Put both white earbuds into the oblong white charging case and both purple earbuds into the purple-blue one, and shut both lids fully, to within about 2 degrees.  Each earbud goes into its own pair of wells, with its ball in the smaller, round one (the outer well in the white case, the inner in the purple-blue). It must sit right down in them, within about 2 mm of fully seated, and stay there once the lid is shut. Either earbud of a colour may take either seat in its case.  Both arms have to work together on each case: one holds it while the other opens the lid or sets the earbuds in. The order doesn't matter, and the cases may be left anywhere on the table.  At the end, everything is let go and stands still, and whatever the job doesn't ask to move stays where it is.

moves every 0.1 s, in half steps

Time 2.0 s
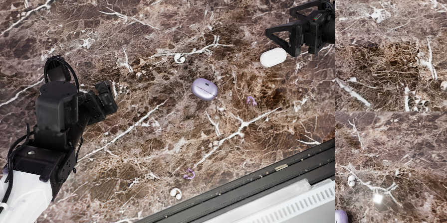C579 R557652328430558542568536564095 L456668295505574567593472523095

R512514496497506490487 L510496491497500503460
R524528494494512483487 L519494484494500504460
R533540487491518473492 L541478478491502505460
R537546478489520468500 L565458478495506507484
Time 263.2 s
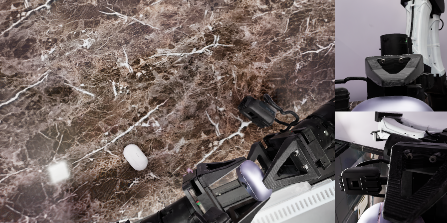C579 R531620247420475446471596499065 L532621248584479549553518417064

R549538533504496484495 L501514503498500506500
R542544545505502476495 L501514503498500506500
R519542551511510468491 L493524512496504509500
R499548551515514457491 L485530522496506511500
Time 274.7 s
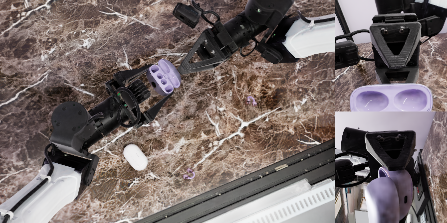C579 R506647301418498443490599511043 L496649295580508559557519420064

R505482509505500504500
R502482505504500506500
R503482503504500506500
R503482503504500506500
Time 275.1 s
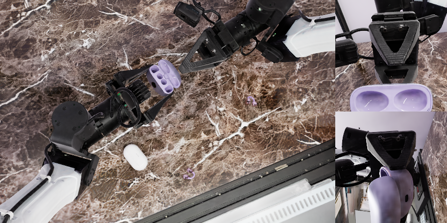C579 R506647301418498443489599511043 L496649295580509559557519420064

R503482503505500504500
R502482505505500504500
R502484505505500504500
R503484503505500504500
R501484503
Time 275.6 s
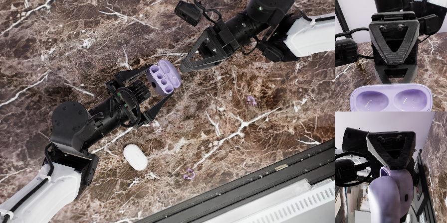C579 R507647301418498443489599512043 L496649295580509559557520420064

R500484500
R498488499
R497494501
hold
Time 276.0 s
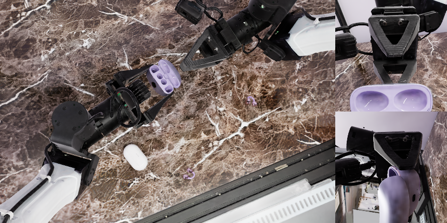C579 R507645301418498443488598513043 L496649295580509559557520420064

hold
hold
hold
R500498500 L499512487492502503500
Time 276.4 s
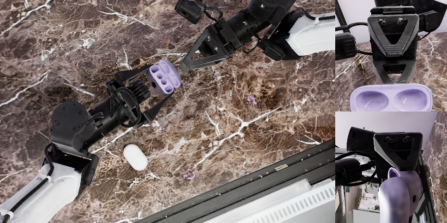C579 R507645301418498443488598513043 L496649295580509559557519420064

R503502499 L495524474486504507500
R503504497 L487534447478504513500
R503506499 L480536421474506517500
R503506499 L482524422479506515500
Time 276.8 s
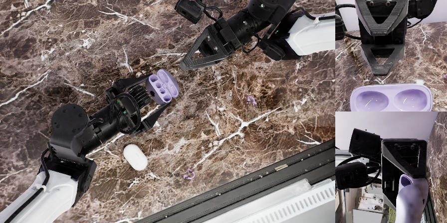C579 R507645301418498443488598513043 L495652290580517557555515418064

R507516499499502493495 L481528417476506516500
R512528498497506486495 L478542414471506519500
R512528498497506486491 L481552423472506517500
R524540499501512477491 L493562443474506517500
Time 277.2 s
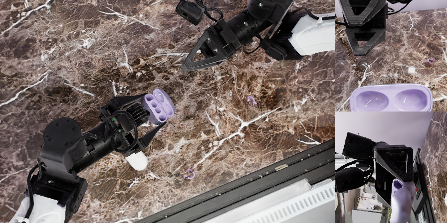C579 R507646301418500443490599514037 L493653281580526554553512416064

R533552498506518468491 L505572465473504519500
R546570499510526459491 L522584494475504520500
R550580499512530453493 L535584520479504520500
R541580499510524459500 L536564529488502514500
